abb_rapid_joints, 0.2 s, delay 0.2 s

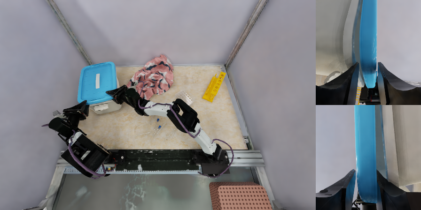R joints 60 135 98 33 4 93, 338 289 205, 58 81 -7, -9 -2 -100, 27. L joints 56 62 15 40 53 -85, 275 424 198, 99 4 -9, 9 0 100, 28. Camera -108 -23 859, 48 3 -87, 0 -100 -3
T_ROB_R: MoveAbsJ [59.7,134.5,97.5,32.9,4.3,92.8], vmax, fine, tool0;
T_ROB_R: g_MoveTo 27.1;
T_ROB_L: MoveAbsJ [55.7,61.9,14.5,40.0,53.3,-84.6], vmax, fine, tool0;
T_ROB_L: g_MoveTo 28.4;

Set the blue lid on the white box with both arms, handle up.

T_ROB_R: MoveAbsJ [60.3,122.7,78.7,40.4,5.3,92.0], vmax, fine, tool0;
T_ROB_R: g_MoveTo 32.2;
T_ROB_L: MoveAbsJ [57.3,59.3,14.9,39.3,54.9,-86.2], vmax, fine, tool0;
T_ROB_L: g_MoveTo 34.4;
